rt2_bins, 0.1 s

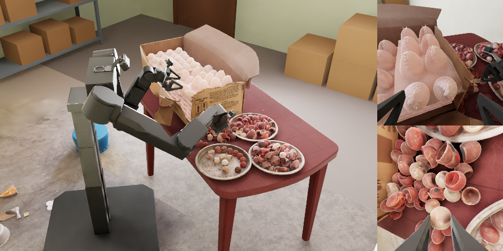R 523 44 75, 2 39 -92, 45 -82 -34, 27. L 360 240 264, 93 1 -37, 0 -100 -1, 99. Camera 172 -1542 1217, 11 82 -56, 99 -13 0

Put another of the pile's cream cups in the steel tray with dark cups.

0 124 122 130 128 126 131 199 128 128 128 128 128 128 2
